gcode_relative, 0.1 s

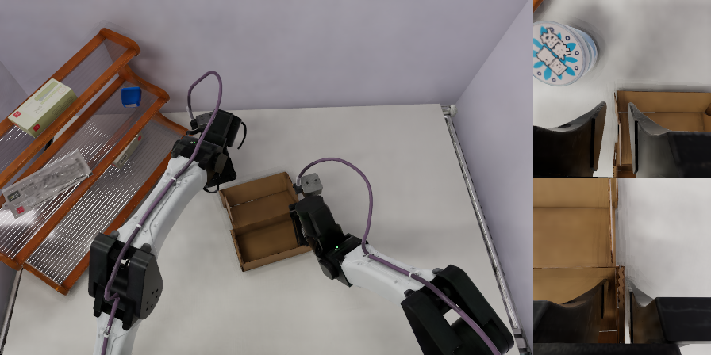R 399 -104 21, 73 16 -67, 25 -97 5, 27. L 501 103 73, 46 9 -88, 27 -96 5, 31. Camera 58 13 918, 46 -3 -89, -4 -100 1

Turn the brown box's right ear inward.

T1 G91 G1 X0.0 Y0.0 Z0.0 A0.0 B0.0 C0.0 S27.9
T2 G91 G1 X0.4 Y0.1 Z-2.5 A0.2 B-0.2 C0.0 S29.5
